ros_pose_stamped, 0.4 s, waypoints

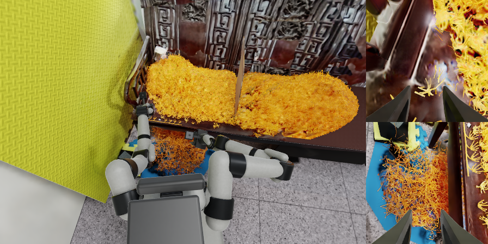R 371 -101 92, 35 55 -76, 94 -23 26, 32. L 632 166 46, 60 2 -80, 6 -100 2, 37. Camera -135 -32 1227, 48 -2 -88, -7 -100 -2
right_pose: {position: {x: 0.3711, y: -0.1006, z: 0.0923}, orientation: {x: -0.711, y: -0.610, z: -0.335, w: 0.103}}
right_gripper: {position: 0.0324}
left_pose: {position: {x: 0.6316, y: 0.1663, z: 0.0456}, orientation: {x: 0.948, y: 0.033, z: 0.315, w: 0.001}}
left_gripper: {position: 0.0375}

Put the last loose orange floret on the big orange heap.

right_pose: {position: {x: 0.3711, y: -0.1006, z: 0.0923}, orientation: {x: -0.711, y: -0.610, z: -0.334, w: 0.102}}
right_gripper: {position: 0.0340}
left_pose: {position: {x: 0.6336, y: 0.1691, z: 0.0126}, orientation: {x: 0.949, y: 0.033, z: 0.314, w: 0.003}}
left_gripper: {position: 0.0377}
